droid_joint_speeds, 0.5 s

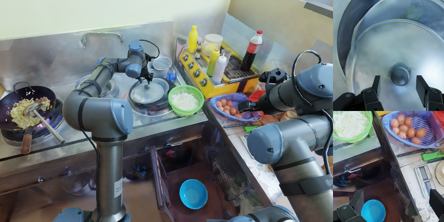R joints -72 -54 -111 -76 83 16, 376 -358 373, 49 2 -87, 0 -100 -3, 88. L joints -91 -132 -57 -66 88 7, 829 146 141, 25 -4 -97, -15 -99 0, 50. Camera -72 -43 859, 67 3 -74, 5 -100 0

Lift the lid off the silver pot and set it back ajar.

[0.00, 0.00, 0.00, 0.00, 0.00, 0.00, 0.00, 0.00, -0.03, 0.03, -0.02, 0.00, 0.00, 0.42]
